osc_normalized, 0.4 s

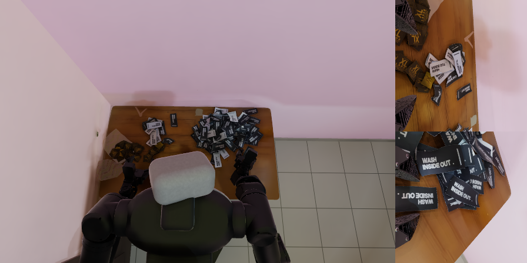R 322 -337 9, 60 -36 -71, -51 -86 0, 52. L 274 230 116, 82 -11 -57, -13 -99 1, 92. Camera 41 -44 1268, 31 0 -95, 1 -100 1

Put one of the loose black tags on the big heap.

[-0.001, -0.005, 0.020, 0.003, -0.006, 0.004, 0.39, 0.000, 0.000, 0.000, 0.000, 0.000, 0.000, -1.00]
